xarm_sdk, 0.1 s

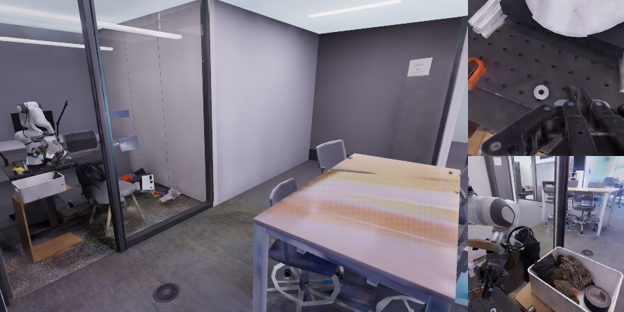R 143 57 240, -59 -28 -76, -42 91 -1, 10. Camera 3587 -564 1122, -65 71 -27, 74 67 0
arm.set_servo_cartesian([143.1, 57.3, 240.0, -179.2, -40.4, -155.9])
arm.set_gripper_position(94)

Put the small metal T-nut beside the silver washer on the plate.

arm.set_servo_cartesian([136.1, 46.2, 214.0, -180.9, -39.5, -152.6])
arm.set_gripper_position(4)
